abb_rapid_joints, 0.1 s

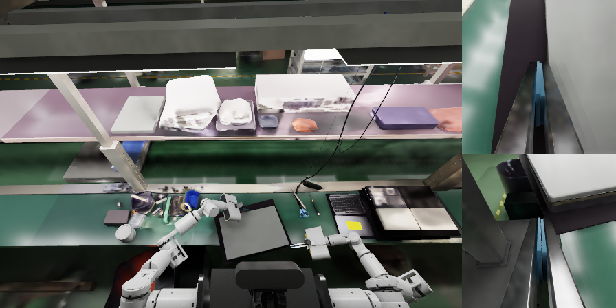R joints -89 45 71 -85 111 76 -101, 298 -248 5, -2 89 -45, 100 2 -1, 0. L joints -123 -90 145 -73 -51 50 35, 512 6 26, 17 -73 -66, -98 -22 -1, 0. Camera -42 73 1251, 64 2 -77, 0 -100 -3
T_ROB_R: MoveAbsJ [-88.8,45.0,71.4,-84.7,110.7,75.7,-100.5], vmax, fine, tool0;
T_ROB_R: g_MoveTo 0.0;
T_ROB_L: MoveAbsJ [-123.0,-90.2,144.9,-72.7,-51.3,49.8,35.1], vmax, fine, tool0;
T_ROB_L: g_MoveTo 0.0;

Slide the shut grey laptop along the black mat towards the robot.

T_ROB_R: MoveAbsJ [-88.8,45.0,71.3,-84.7,110.6,75.7,-100.5], vmax, fine, tool0;
T_ROB_L: MoveAbsJ [-122.0,-90.4,144.3,-74.0,-50.0,50.8,34.4], vmax, fine, tool0;
